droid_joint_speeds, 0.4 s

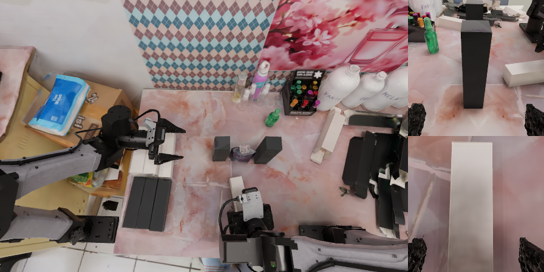R joints 92 92 55 -48 31 78, 77 -117 64, 52 9 -85, 20 -98 2, 76. L joints -30 95 40 29 57 23, 256 85 141, -1 -97 -23, -100 1 0, 83. Camera 59 -1 725, 36 2 -93, 3 -100 -1

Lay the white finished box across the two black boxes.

[-0.11, 0.11, -0.19, 0.36, -0.02, -0.13, 0.28, 0.00, 0.00, 0.00, 0.00, 0.00, 0.00, 0.12]
